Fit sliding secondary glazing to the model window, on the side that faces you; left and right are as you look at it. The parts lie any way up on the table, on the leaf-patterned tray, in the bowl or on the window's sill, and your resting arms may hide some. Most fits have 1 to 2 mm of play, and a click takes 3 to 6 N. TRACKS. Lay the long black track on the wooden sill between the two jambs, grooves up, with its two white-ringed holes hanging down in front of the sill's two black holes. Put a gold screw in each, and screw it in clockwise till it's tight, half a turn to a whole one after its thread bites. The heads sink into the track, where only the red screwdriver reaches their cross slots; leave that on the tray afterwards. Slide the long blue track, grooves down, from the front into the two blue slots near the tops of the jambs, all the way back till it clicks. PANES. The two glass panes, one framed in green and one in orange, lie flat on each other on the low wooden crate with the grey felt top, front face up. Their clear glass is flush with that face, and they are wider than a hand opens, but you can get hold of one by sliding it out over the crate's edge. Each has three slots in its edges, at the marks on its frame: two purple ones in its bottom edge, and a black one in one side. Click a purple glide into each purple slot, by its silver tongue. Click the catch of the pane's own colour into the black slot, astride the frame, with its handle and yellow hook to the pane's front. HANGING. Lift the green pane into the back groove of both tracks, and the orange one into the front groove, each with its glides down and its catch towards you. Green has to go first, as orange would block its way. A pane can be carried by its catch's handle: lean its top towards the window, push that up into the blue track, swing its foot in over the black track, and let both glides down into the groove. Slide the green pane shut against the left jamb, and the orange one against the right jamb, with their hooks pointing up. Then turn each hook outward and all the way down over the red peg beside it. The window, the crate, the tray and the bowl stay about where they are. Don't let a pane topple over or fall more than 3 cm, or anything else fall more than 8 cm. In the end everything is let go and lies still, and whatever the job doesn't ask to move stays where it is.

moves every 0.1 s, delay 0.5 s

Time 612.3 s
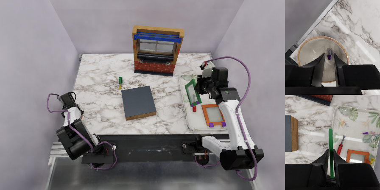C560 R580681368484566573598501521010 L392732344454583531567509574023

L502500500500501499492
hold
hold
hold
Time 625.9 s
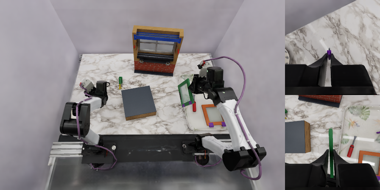C560 R569680367475563573597518517010 L409723378424543550552493585009

R460485516503509524492 L500451504512512513492
R452484516503509527492 L509455505503517516492
R449483516503509530492 L515460509497520517492
R449481517504510531492 L521470514491522518492
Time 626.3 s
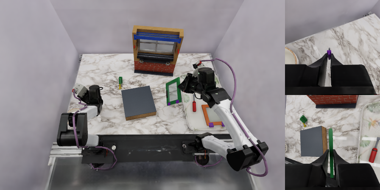C560 R554679369465557574591541512010 L402716373420529553549478585009

R450478518505510532492 L525479515486523518492
R449475519505511533492 L527481514485523518492
R450474518505511533492 L528481513485523519492
R450472518505511534492 L528480512485523520492
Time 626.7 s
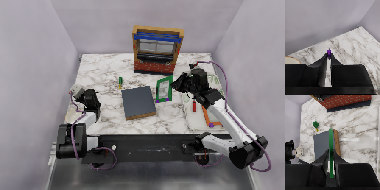C560 R543678370459550576582557507010 L401704371422513561557475578009

R451471517505511534492 L528478513486523520492
R452470517506511535492 L529475512488522521492
R452469516506511535492 L529472512489522521492
R453468515506511535492 L529472510490522522492
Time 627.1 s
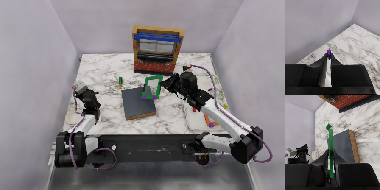C560 R528677373453540579566575501010 L405697373431508572572494569009

R454467514505511536492 L528471509491522523492
R469467512505509529492 L529470507492522523492
R483464509506507523492 L530470506493522524492
R481457510507507525492 L530469505494522524492
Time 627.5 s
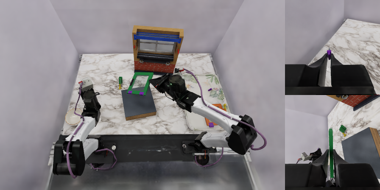C560 R513675375451528582546589497010 L411693374444508582582517554009

R469453510508508530492 L530469504495522524492
R470460508507506526492 L530469502496522524492
R479469504505504520492 L531469501497522524492
R494471503504503514492 L532468499499522525492
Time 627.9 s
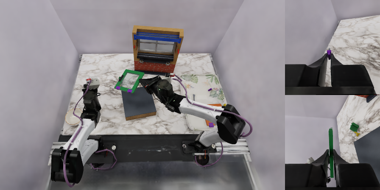C560 R500678377452520586527596493010 L418687374458506590585538537009

R500467503505503512492 L532468498499521525492
R499470503505502510492 L532469497500521526492
R499472502505502510492 L531469496501521525492
R499474502505501509492 L531470494502521525492
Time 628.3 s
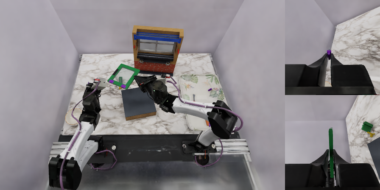C560 R492674379454511588512599494010 L424681373473504596579558520009

R499483501503501506492 L531470493503521525492
R499492500 L533468490504521525492
L534468488506521525492
R499504499 L536470485507521525492
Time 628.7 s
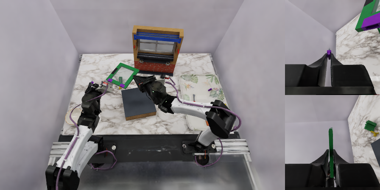C560 R492671380456508589507600495010 L431675371489502599565575506009

R499505499 L537472483507521524492
R499505499 L540478480507522523492
R499505499 L543480477507523522492
R499505499 L545488474506523519492
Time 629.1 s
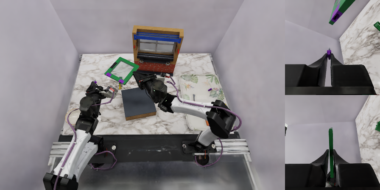C560 R492665381457501590499600499010 L437670367505500600546589498009

R499504499 L546495473505522517492
R499505499 L539499477503519513492
R499504499 L532504481502515511492
R499504499 L524508486501511509492
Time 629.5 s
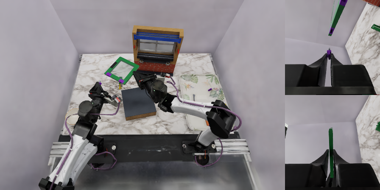C560 R492665381457501590499600499010 L446665362523497597525597497009

R499504499 L521509489501509508492
R499503499 L519509490500508506492
R499502499 L515507493500506505492
R500502499 L511503499500504503492
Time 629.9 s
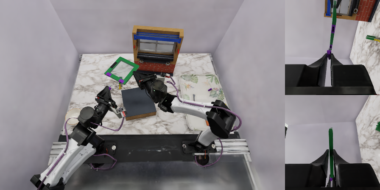C560 R492665381457501590499600499010 L460663353546497589509600499009

L509501504
L509501507
L511500509
L511498509
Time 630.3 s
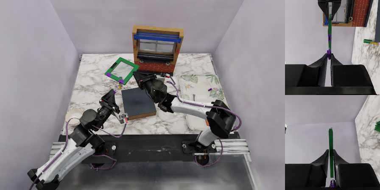C560 R492665381457502590500600498010 L466666350554500584502600499009

L511495508
L508493506502502498492
L507493503502502498492
L506493502502503498492
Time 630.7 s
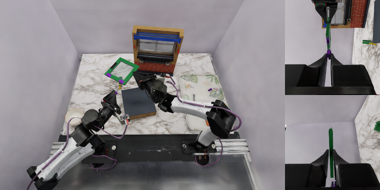C560 R492666381457502590500600498010 L468668350555502584499600498009

L506494501502503498492
L506494501501503498492
L507495501501503498492
L506495501501503498492
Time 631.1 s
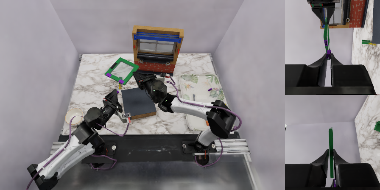C560 R492666381457502590500600498010 L469668352554503584497600498009

L505496501
L503496500
L501497499
hold
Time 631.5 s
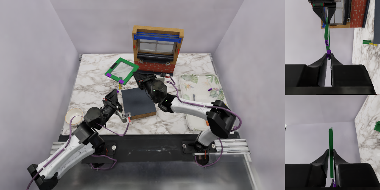C560 R492666381457502590500600498010 L469668352554503584498600498009

hold
hold
R508507501501495500492
R516515502501491499491
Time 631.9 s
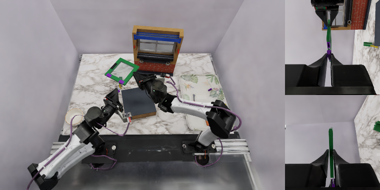C560 R492666381457502590500600498010 L470667353556501583499600500009

R523521501501487498491
R527515502502485500492
R525504499505483502491
R521498495506481504491
R518499492507480503492
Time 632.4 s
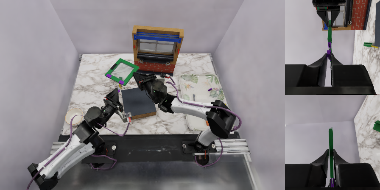C560 R492669380455503589501600497010 L470667353556501583499600500009

R518502492507479503492
R519504492507479502492
R519505492507479502492
R518509492506479501492
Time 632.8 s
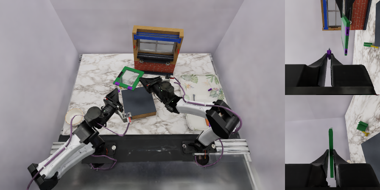C560 R501681382446510584507599492010 L470667353556501583499600500009

R517515492505479500492
R518522493504479498492
R519525492503479498492
R520525492504478498492
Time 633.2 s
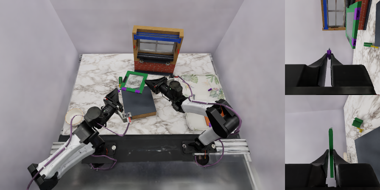C560 R509687382433509574507600494010 L470667353556501583499600500009

R520525491504478498492
R519528491504479498492
R517529491503480498492
R511519493504485498492
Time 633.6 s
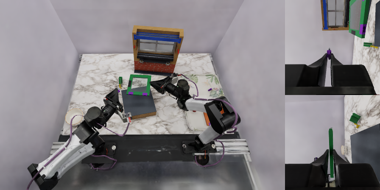C560 R516692382422508563507600496010 L470667352556501583499600499009

R506516495504488499492
R504513498505491500492
R503516501504494500492
R504519504503497500491
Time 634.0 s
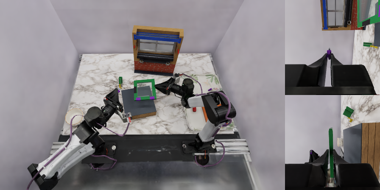C560 R523700381413509549509600497010 L470667352556501583499600499009

R503515504503498500492
R503509504503499500491
R503508504
R503508504
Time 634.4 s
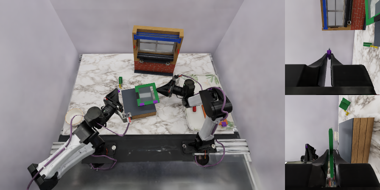C560 R525707379409509540510600500010 L470667352556501583499600499009

R503512504
R503514504
R503515504
R503511503
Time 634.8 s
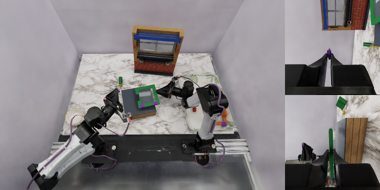C560 R525711379408508538509600501010 L470667352556501583499600499009

R503508503
R503505503
R503504503
R503505503
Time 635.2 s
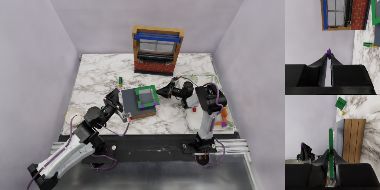C560 R525713379408508538509600502010 L470667352556501583499600499009

R504506503
R503505503
R502503503
R501500502
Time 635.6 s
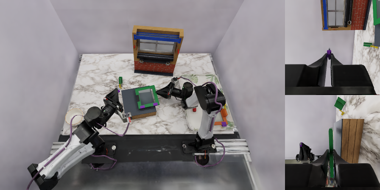C560 R525714379408507538509600503010 L470667352556501583499600499009

R500499501
hold
R500503501
R500505501
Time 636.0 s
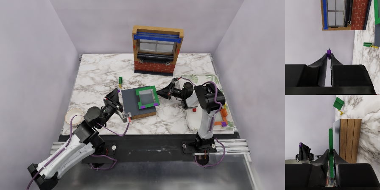C560 R526715379408508538510600502010 L470667352556501583499600499009

R500507501
R500508500
R500507500
R500505500
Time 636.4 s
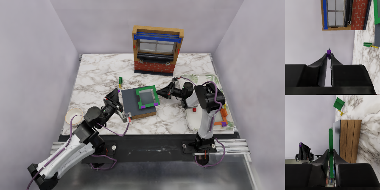C560 R526715380408508538509600503010 L470667352556501583499600499009

R500506500
R500508500
R500500500500500500492
R500500500
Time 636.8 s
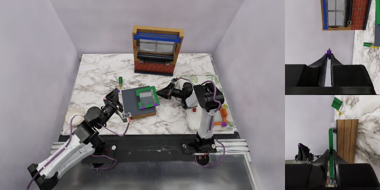C560 R526717380408509538510600501010 L470667352556501583499600499009

hold
hold
R500501500500500500514
R500502500500500500509
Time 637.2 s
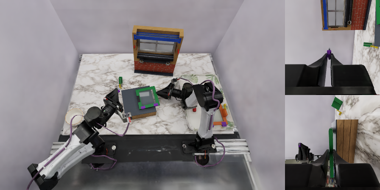C560 R526718380408507537509600501010 L470667352556501583499600499009

R500503500500500500507
R500503500
R500504500
R500505500
R500505500
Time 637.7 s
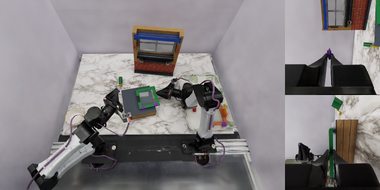C560 R526718380408507537508600501015 L470667352556501583499600499009

R500504500
R500503500501500500510
R500503500501500500510
R500503500501500500507
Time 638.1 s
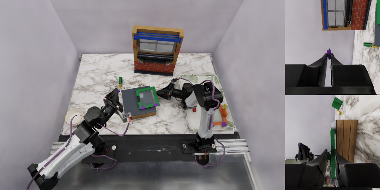C560 R526718380407507537508600501018 L470667352556501583499600499009

R500504500
R500505500
R500506500
R500505500
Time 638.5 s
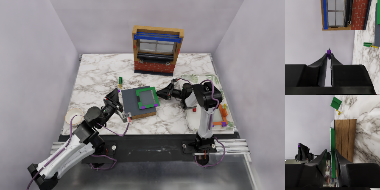C560 R526719380407508537509600500023 L470667352556501583499600499009

R500504499
R500503499
R500503499
R500503499
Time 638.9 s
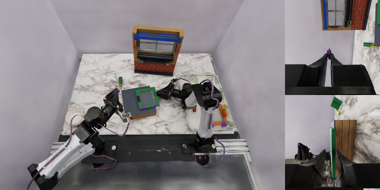C560 R526719380407507537508600501027 L470667352556501583499600499009

R501503499
R500502499
hold
hold
